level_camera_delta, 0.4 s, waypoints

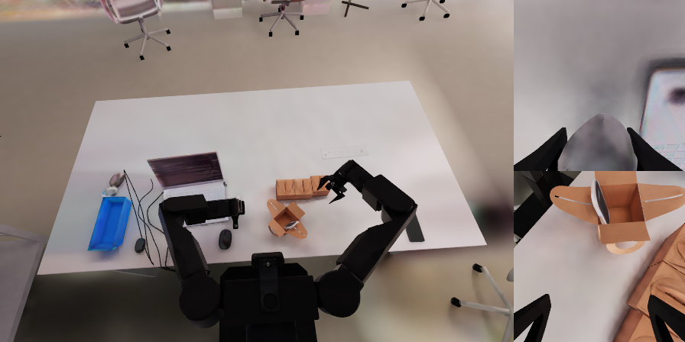R 310 1105 427, -52 76 -39, -59 0 81, 83. L -138 1261 403, -2 99 16, -100 -1 -8, 49. Camera 1311, -2 89 45, 100 2 0

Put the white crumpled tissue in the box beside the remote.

R500500500500500500501 L497476500500499499496
